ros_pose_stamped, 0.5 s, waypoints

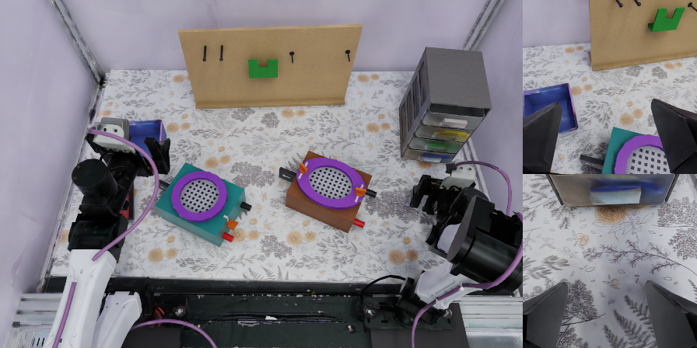R 312 -416 41, 92 -9 -38, -12 -99 -5, 74. L 306 276 285, 98 -17 -5, -17 -98 6, 88. Camera -173 12 972, 50 2 -87, 1 -100 -2
right_pose: {position: {x: 0.3116, y: -0.4161, z: 0.0410}, orientation: {x: 0.830, y: -0.066, z: 0.554, w: 0.012}}
right_gripper: {position: 0.0737}
left_pose: {position: {x: 0.3056, y: 0.2757, z: 0.2851}, orientation: {x: 0.723, y: -0.039, z: 0.685, w: 0.081}}
left_gripper: {position: 0.0876}

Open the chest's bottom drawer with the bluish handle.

right_pose: {position: {x: 0.3656, y: -0.4314, z: 0.0331}, orientation: {x: 0.819, y: -0.056, z: 0.570, w: 0.036}}
right_gripper: {position: 0.0742}
left_pose: {position: {x: 0.3056, y: 0.2757, z: 0.2852}, orientation: {x: 0.723, y: -0.039, z: 0.685, w: 0.081}}
